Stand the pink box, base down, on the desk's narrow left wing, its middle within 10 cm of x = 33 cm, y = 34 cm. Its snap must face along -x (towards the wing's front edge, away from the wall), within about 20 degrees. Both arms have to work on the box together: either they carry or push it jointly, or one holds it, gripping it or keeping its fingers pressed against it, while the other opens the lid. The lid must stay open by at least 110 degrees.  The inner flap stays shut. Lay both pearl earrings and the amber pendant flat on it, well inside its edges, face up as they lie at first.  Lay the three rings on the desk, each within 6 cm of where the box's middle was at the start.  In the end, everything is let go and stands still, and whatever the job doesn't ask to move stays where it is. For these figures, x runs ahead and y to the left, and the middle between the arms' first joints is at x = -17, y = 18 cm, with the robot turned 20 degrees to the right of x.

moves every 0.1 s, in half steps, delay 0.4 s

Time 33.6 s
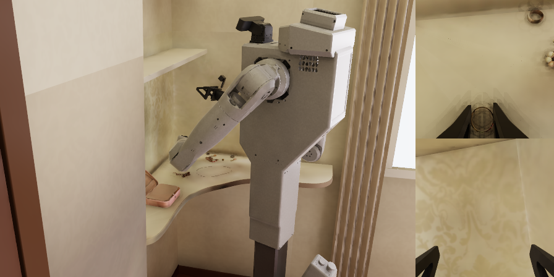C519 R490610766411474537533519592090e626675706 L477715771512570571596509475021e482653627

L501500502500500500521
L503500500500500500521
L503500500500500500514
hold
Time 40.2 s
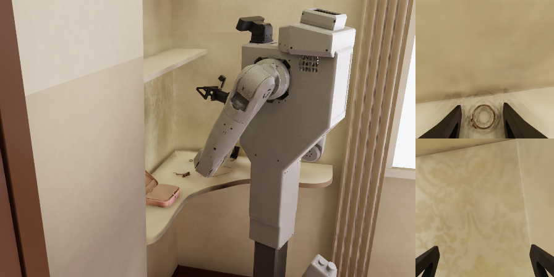C519 R490610766411474537533519592090e626675706 L536714785520562575594510466040e507665638

L494498502500498500490
L492498503500498500490
L495496503500500500491
L497496502500500500495
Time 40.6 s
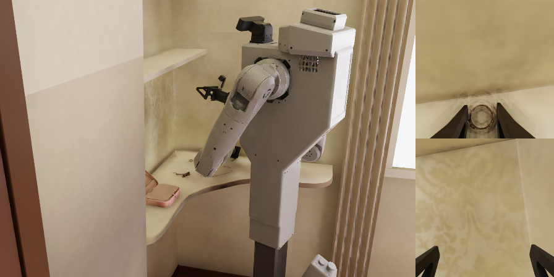C519 R490610766411474537533519592090e626675706 L538715785522563575593509465028e508665638

L497496502500500500495
L497496502500500500495
L498498501500500500505
hold
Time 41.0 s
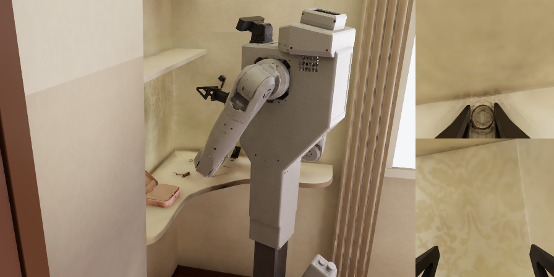C519 R490610766411474537533519592090e626675706 L538715785521563575593509465023e508665638

L497490500
L497480500
L458456485
L416434474
L372444467
L349470462505498504500
